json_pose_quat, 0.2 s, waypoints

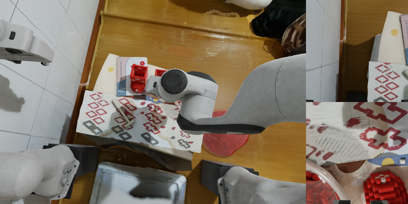R 338 -55 104, 18 -2 -98, 19 98 1, 18. L 331 408 313, 2 -1 -100, 3 -100 1, 78. Camera 114 -10 806, 25 3 -97, 11 -99 0
{"right": {"position": [0.338, -0.055, 0.104], "rotation": [0.092, 0.098, 0.991, -0.002], "gripper": 0.018}, "left": {"position": [0.331, 0.408, 0.313], "rotation": [0.006, 1.000, 0.015, 0.011], "gripper": 0.078}}

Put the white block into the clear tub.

{"right": {"position": [0.339, 0.012, 0.069], "rotation": [0.111, 0.115, 0.987, -0.013]}}
